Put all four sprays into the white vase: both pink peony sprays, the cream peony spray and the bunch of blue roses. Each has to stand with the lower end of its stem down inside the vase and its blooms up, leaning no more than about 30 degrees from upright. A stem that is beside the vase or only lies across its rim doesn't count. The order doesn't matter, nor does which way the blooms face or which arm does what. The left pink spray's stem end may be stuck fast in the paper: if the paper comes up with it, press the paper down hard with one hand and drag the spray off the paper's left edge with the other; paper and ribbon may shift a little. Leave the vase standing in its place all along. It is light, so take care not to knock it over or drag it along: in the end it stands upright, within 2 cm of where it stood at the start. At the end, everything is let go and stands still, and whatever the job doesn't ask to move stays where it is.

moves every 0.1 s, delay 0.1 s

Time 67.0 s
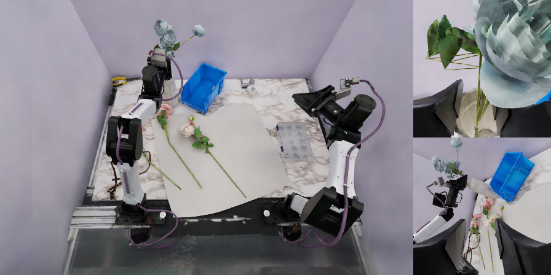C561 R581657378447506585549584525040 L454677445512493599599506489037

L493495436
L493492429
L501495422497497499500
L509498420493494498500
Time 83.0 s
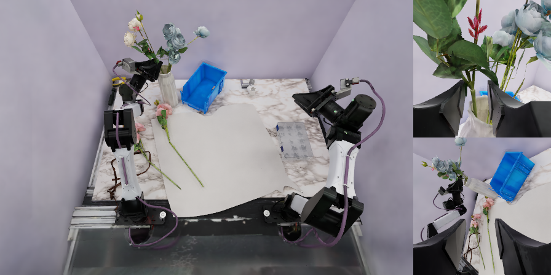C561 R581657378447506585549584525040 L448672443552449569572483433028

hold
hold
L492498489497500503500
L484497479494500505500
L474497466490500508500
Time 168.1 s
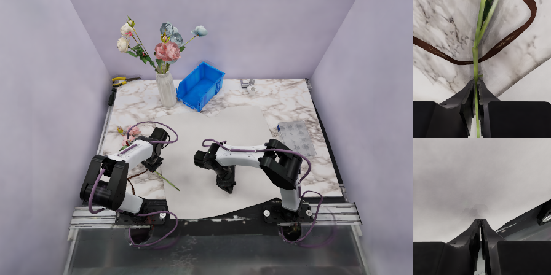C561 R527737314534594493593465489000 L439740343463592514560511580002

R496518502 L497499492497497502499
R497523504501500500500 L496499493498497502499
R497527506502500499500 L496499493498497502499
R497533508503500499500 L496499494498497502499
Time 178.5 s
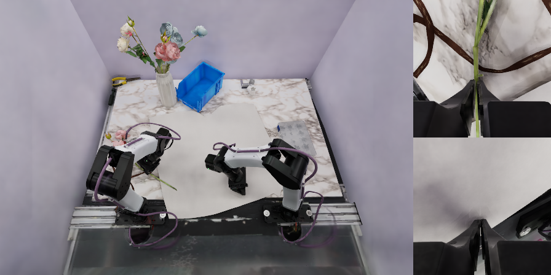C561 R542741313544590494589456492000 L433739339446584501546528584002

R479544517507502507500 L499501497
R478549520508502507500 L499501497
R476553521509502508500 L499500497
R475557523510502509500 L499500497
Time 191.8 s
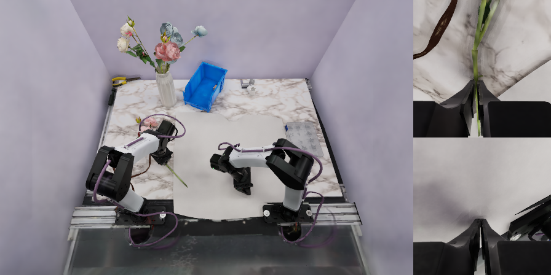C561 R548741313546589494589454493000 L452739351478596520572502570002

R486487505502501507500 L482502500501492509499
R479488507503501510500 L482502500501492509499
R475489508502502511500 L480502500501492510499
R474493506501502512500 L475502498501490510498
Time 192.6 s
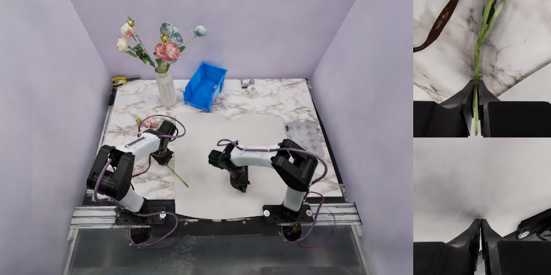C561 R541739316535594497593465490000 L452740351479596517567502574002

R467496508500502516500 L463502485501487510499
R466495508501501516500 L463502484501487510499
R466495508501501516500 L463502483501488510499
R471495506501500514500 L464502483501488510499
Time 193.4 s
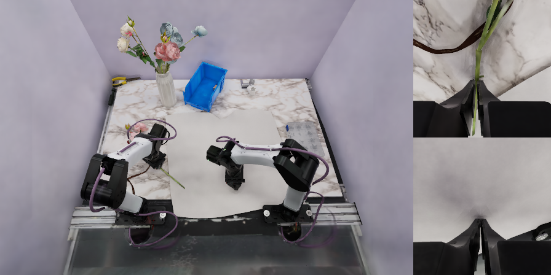C561 R534739318523597497597476488000 L444739346477596514555501584002

R485495503500500507500 L471503487500492511499
R486495503500500506500 L475503489499495511499
R490496502500500504500 L475504490499496511499
R495498501 L476504490499497511499
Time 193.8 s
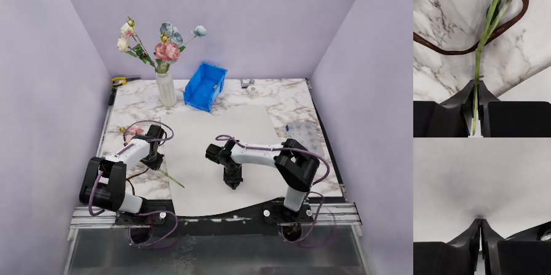C561 R530738319518598497598482488000 L443739345476596513552501586002

L476504490499497511499
L477503491499498511499
L482501494500499509499
L484501496500500509499
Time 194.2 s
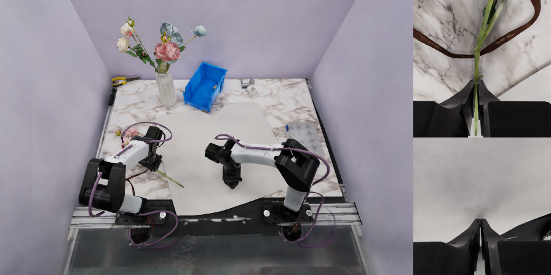C561 R530738319517598497598483488000 L440740343474596512549502587002

L487501497499500508499
L489501498499501507499
L492501498499501505499
L496501499
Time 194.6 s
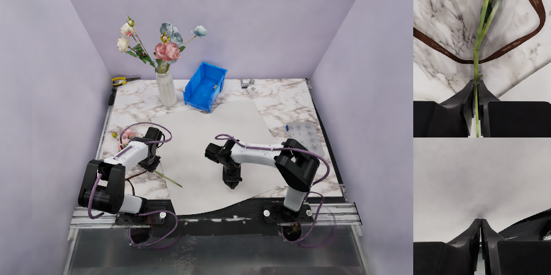C561 R530738319517598497598483488000 L438740343468594513548505587002

L498501499
hold
hold
hold
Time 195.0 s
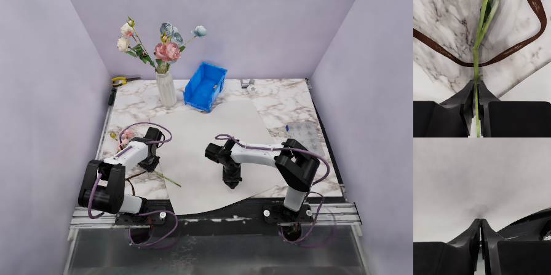C561 R530738319517598497598483488000 L437740343467593513548505587003

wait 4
L501501500499502500498
L502501501499503500498
L502501501499504500498
L502501501499504499528
L502501501499504500528
L503501501499504499524
L505499501500502498500
L505498502501502497500
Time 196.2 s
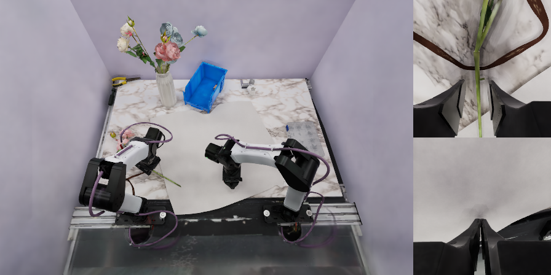C561 R530738319517598497598483488000 L436740343465593512550508586029

L505498501501501497500
L505499501501501497500
L506487501
L506476500
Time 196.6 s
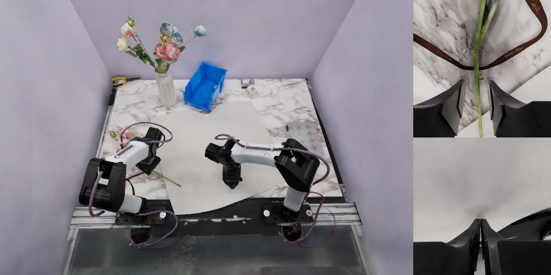C561 R530738319517598497598483488000 L436740343466593513551507586029

L507465498500501497540
L508458498500502497540
L515467490497506496540
L521478480493511494518
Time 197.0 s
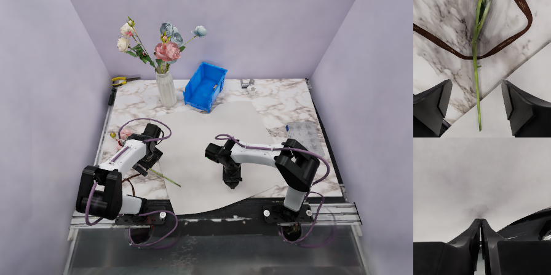C561 R530738319517598497598482488000 L438730344468593516553503585072

L525489472491514493513
L527493472490515492500
L527494474492515491500
L527496473491515491500
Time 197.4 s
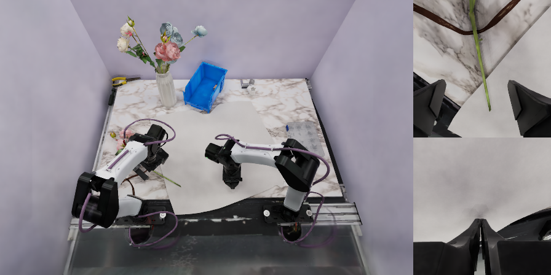C561 R530738319517598497598482488000 L445728337476596513565506576085

L527498472491515491500
L526499470491516491500
L526500468490516491500
L525501467490516491500
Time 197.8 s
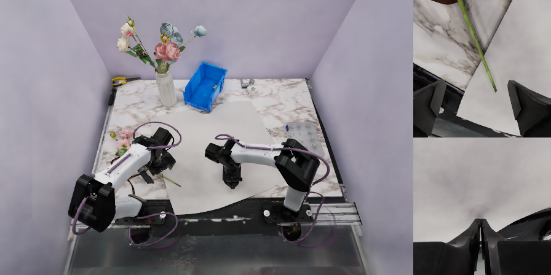C561 R530738319517598497598482488000 L453728331486598511577503564085

L525501468489516491500
L525501468489515491500
L520508473491512493500
L515516477492509494500
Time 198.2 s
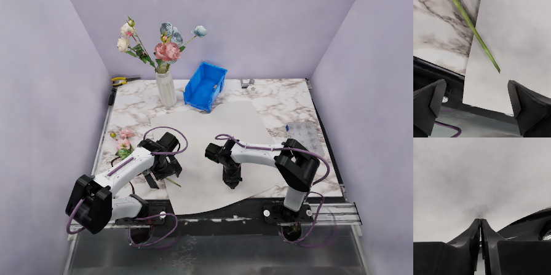C561 R530738319517598497598482488000 L461728323495600506586501551085

L509515484494505496500
L507509492496503497500
L506503497498502498500
L504502497
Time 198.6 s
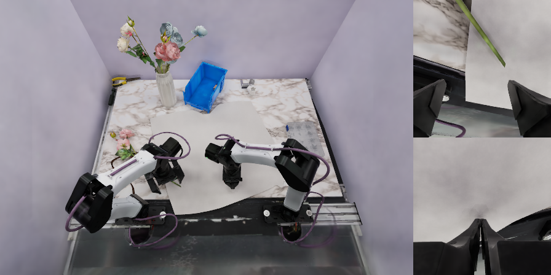C561 R530738319517598497598482488000 L462731320497600502588501548085

L503501497
L503501496
L502501497
L502501497
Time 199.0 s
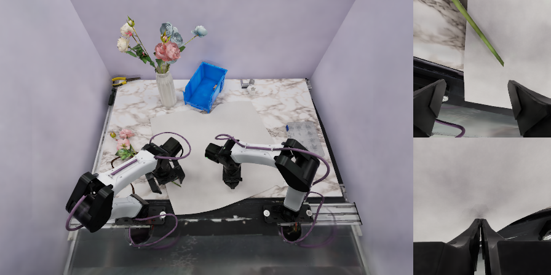C561 R530738319517598497598482488000 L463731320498600501588501547085

L501500499
L500500499
hold
hold
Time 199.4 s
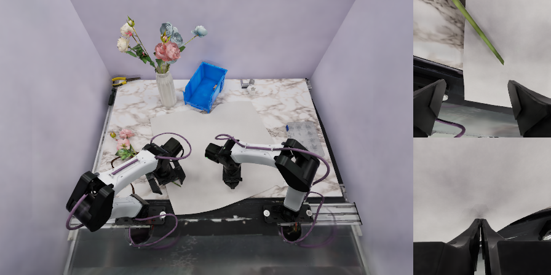C561 R530738319517598497598482488000 L463732319499600501589501546085

L505502505502502498500
L510505509504505495500
L511507509504506495500
L510509507503506496500
L507509504502504498500
L505509503501503499500
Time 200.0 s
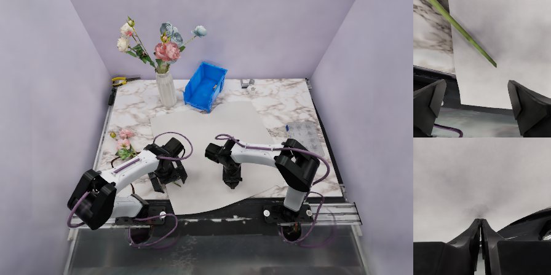C561 R530738319517598497598482488000 L466734321502600503591497542085

L502509502
L501508502
L500508500
L500507500500501500500
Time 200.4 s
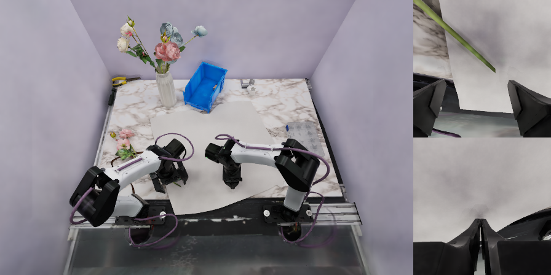C561 R530738319517598497598482488000 L466736321502600503591497541085

L499506499
L499505499499501501500
L499504499
L499503500
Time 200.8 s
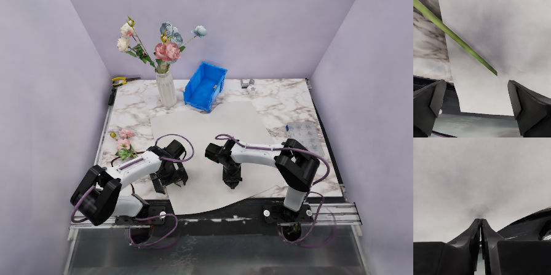C561 R530738319517598497598482488000 L466738321502600502591498541085

hold
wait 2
L500501497
L500502494
L501502492
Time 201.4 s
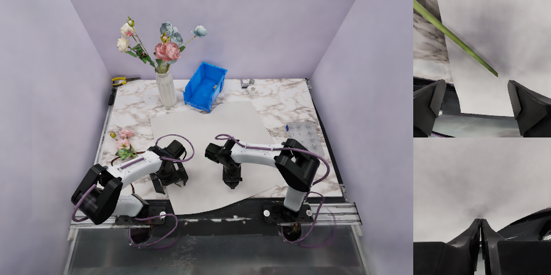C561 R530738319517598497598482488000 L466738320501600501592498540085

L501503495
L502503499
L502503502502497498500
L502504502502497498500
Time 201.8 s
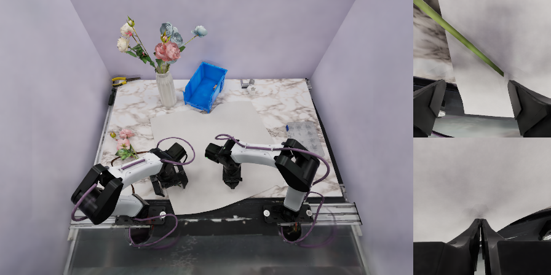C561 R530738319517598497598482488000 L465740318501600501592499538085

L502505502502497499500
L502505503502497499500
L502505503501497499500
L501507502501497500500
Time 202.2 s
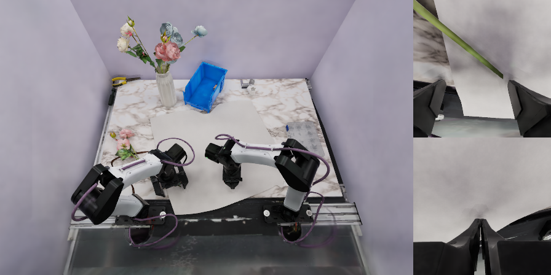C561 R530738319517598497598482488000 L466741318502600501592498538085

L500500500500500500500
L500500500
hold
hold
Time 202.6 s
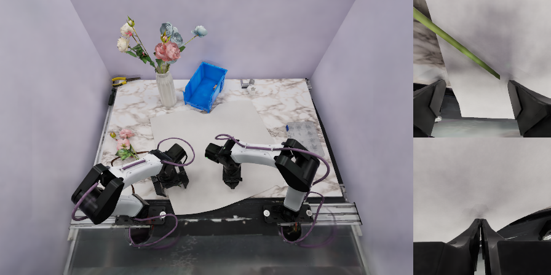C561 R530738319517598497598482488000 L467741319504600502592496538085

L498497501
L497495503
L495495506500500500500
L493495510501500498500
L494495510
L496496508
L500498504
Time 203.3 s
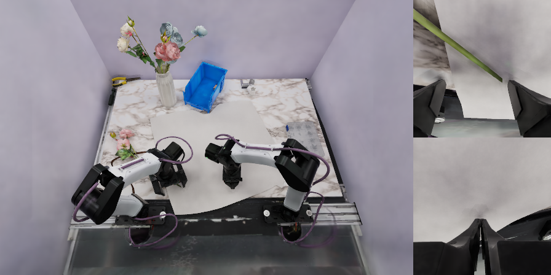C561 R530738319517598497598482488000 L465741320504600501592496538085

L501500504
L496503502501500502500
L492506500500499504500
L490508498499499505500
L487510497499499506500
L488510497499499506500
L488509497499499506500
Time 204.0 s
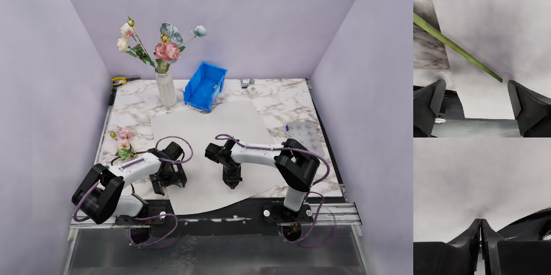C561 R530738319517598497598482488000 L465741320504600501593496537085

L487509496499499506500
L487509496499499506500
L487509496499499506500
L488509496499499506500
L487509496499499506500
L487509496499499506500
L487509496499499506500
L487509496499499506500
L485509494498500507500
L483510491498500509500
L483510491498500509460
L483510492498500509460
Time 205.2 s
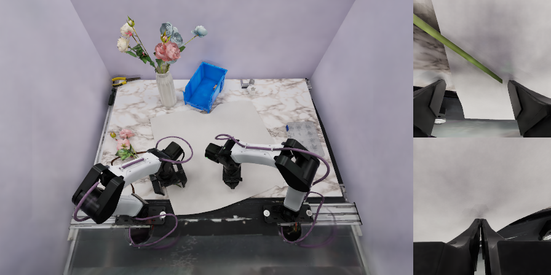C561 R530738319517598497598482488000 L465741320505600502593495537075

L482510492498499509460
L481510492498499509460
L481510492498499509460
L481510492498499510460
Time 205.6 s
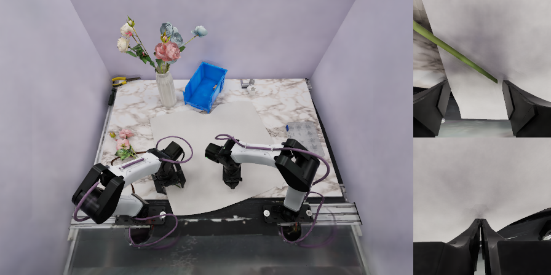C561 R530738319517598497598482488000 L465741320505600502593495537070

L480510491498499510490
L480510491497499510490
L478510491498499510490
L477510490498499509490
L476510489498499509490
L475510489498500509490
L474510488497500510490
L474510488497500510490
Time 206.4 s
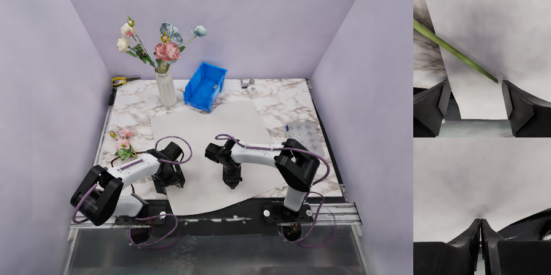C561 R530738319517598497598482488000 L465741320506600503592493538068

L474510488496501511490
L475511488496501511460
L475510489496500512460
L477508492498499511469
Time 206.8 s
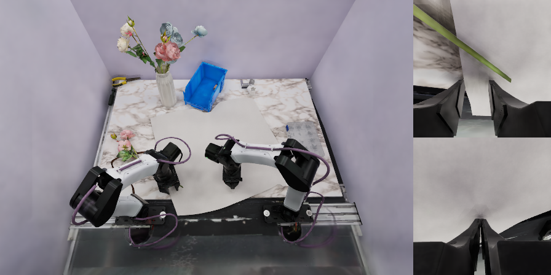C561 R530738319517598497598482488000 L464741319506600501593494536029

L478508493499498511472
L482508495499497509485
L483508496500498509500
L483508496500498509500
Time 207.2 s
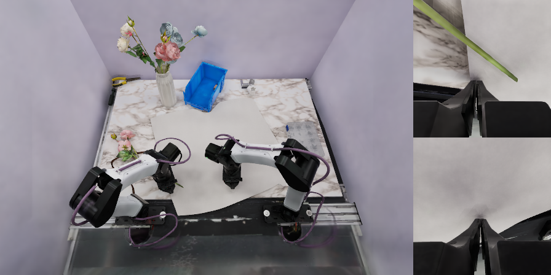C561 R530738319517598497598482488000 L462741318504600500593496536000

L483508496500498509500
L483508496500498509500
L483508496500498508500
L483508496500498508500
L483508496500498508500
L483508496499498509500
L491502498500499505500
L498495500500500501500
L498492500
L498489500
R494501517497501502500 L503489507500496504500
R489501534493501503500 L508489515501493507500
R489506532493501503500 L509491518502493506500
